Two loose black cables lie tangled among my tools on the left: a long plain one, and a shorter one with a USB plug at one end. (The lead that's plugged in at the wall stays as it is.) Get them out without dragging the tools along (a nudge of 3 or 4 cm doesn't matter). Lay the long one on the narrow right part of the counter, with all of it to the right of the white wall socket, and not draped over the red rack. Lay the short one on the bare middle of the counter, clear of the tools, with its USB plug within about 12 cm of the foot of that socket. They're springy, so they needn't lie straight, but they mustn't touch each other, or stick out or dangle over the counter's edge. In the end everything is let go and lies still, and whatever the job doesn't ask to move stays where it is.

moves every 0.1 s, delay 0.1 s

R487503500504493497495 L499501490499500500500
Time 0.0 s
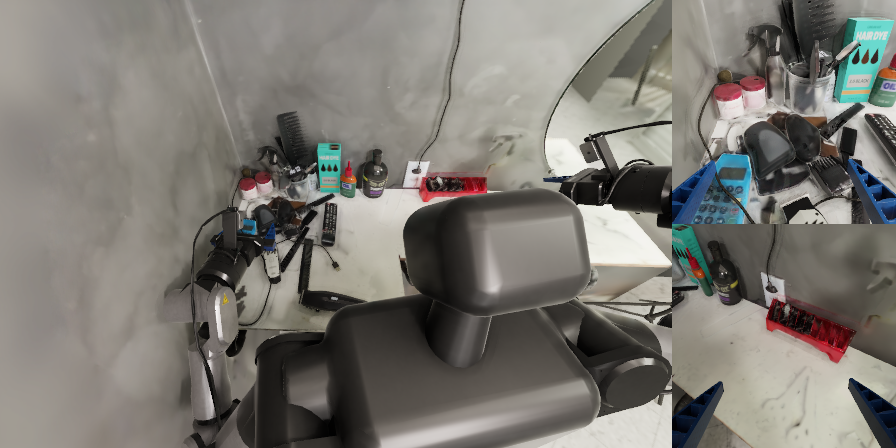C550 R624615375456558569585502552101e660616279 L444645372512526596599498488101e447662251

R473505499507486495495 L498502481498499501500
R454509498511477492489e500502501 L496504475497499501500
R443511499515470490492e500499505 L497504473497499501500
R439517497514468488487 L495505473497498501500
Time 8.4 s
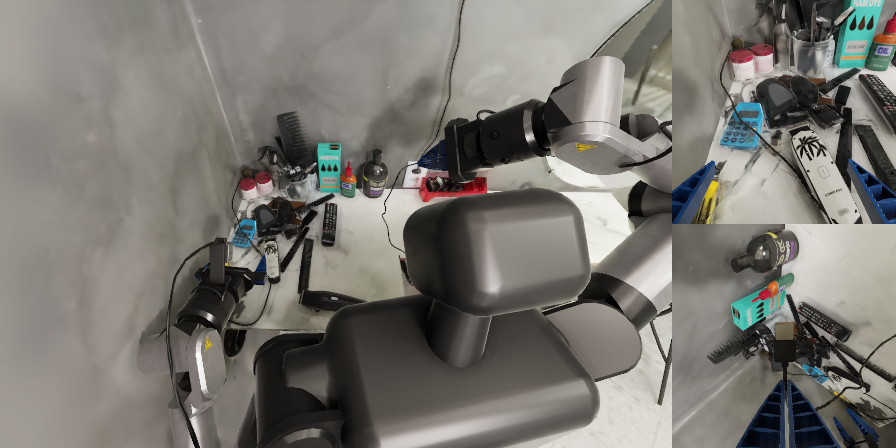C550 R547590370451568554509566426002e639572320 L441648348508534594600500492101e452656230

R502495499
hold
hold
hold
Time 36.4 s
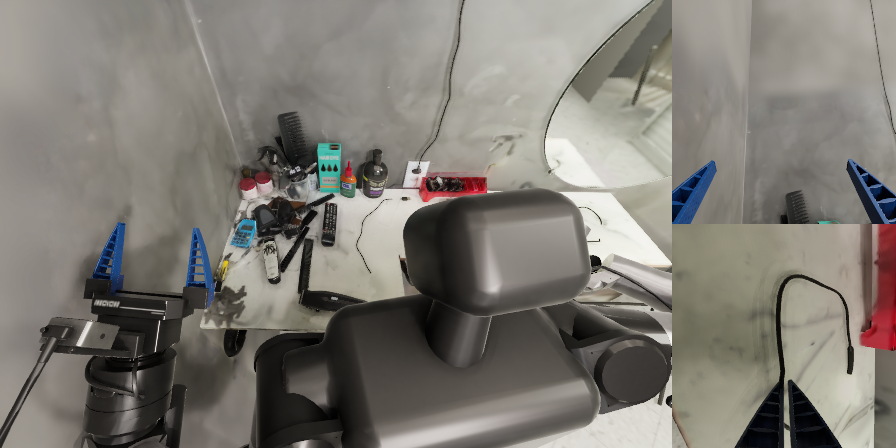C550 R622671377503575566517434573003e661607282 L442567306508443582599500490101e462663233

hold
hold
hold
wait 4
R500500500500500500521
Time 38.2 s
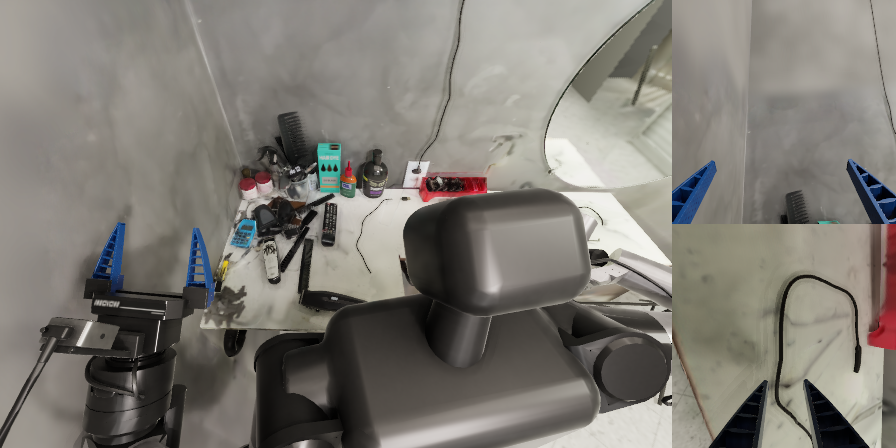C550 R621665372502581559515442580033e661604282 L442567306508443582599500490101e462663233

R523453507497498497519
R528450514500498497513
R530448516501499497519
R529448516501499497513e499482507
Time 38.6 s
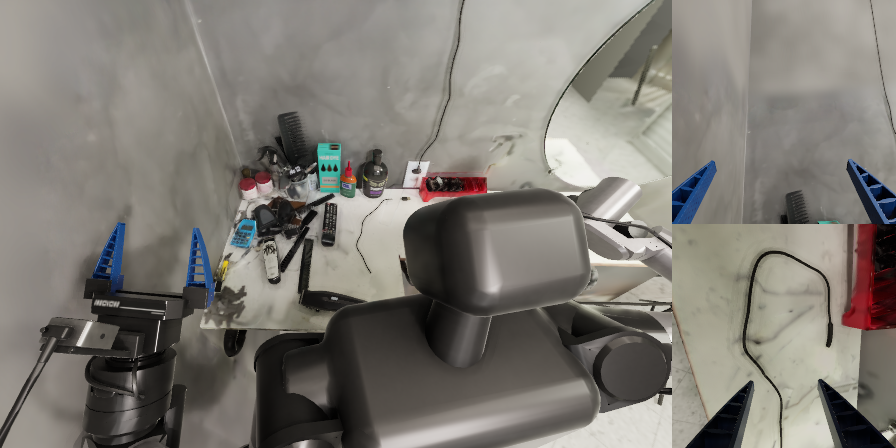C550 R632647375504584555509445583057e661600283 L442567306508443582599500490101e462663233

R528448516500498496520e498477509
R529451514499498496513
R526456513500499497516
R522460512501499498510
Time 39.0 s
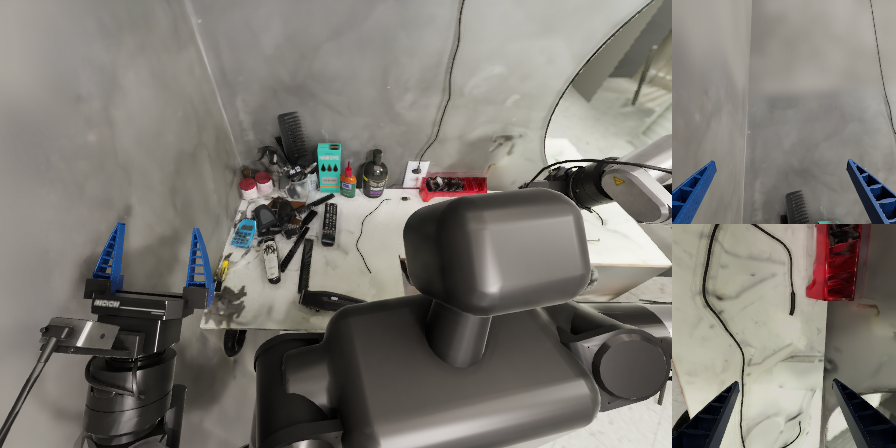C550 R643628380507584554504446584079e660593287 L442567306508443582599500490101e462663233

R516470509500499498510
R511477507500500499505e496485505
R505488503e498489500
R503497501
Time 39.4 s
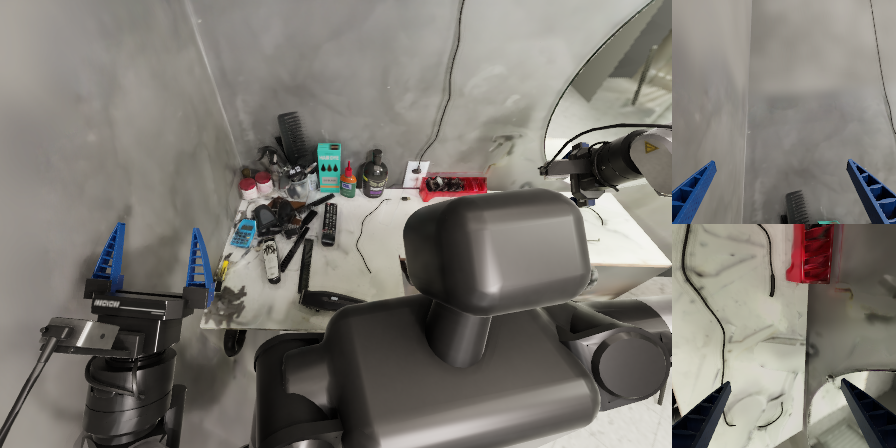C550 R648619383508584554502446584089e659589290 L442567306508443582599500490101e462663233

hold
hold
hold
hold
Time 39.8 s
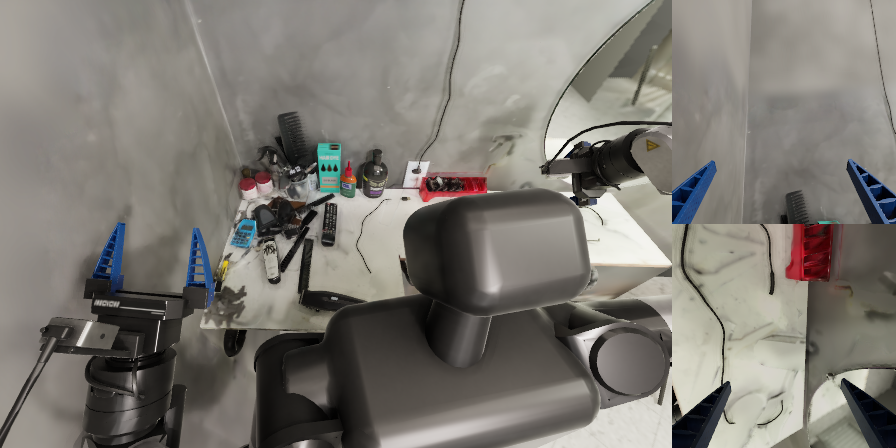C550 R648619383509584553502446584089e659588289 L442567306508443582599500490101e462663233

hold
hold
hold
hold
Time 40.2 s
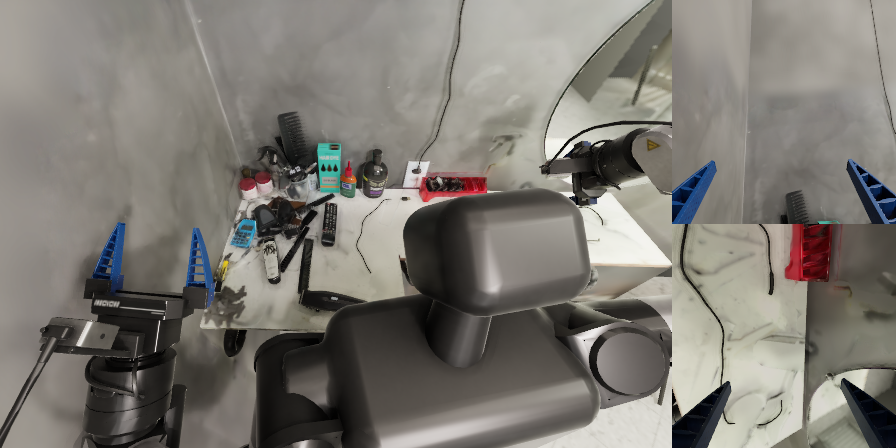C550 R648619383508584554502446584089e659588289 L442567306508443582599500490101e462663233

hold
hold
hold
hold
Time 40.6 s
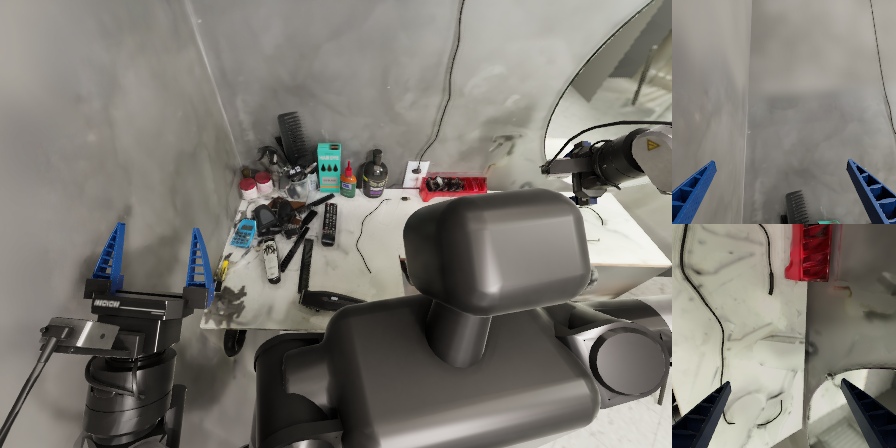C550 R648619383508584554502446584089e659588289 L442567306508443582599500490101e462663233

hold
hold
hold
hold
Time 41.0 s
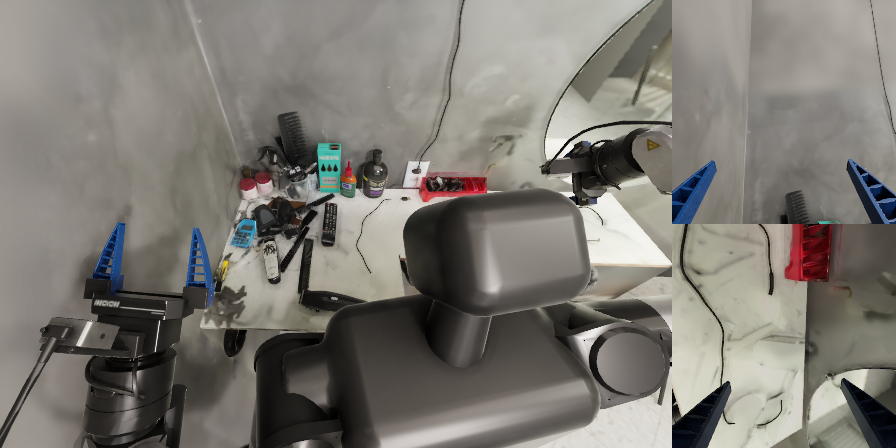C550 R648619383508584554502446584089e659588289 L442567306508443582599500490101e462663233

done
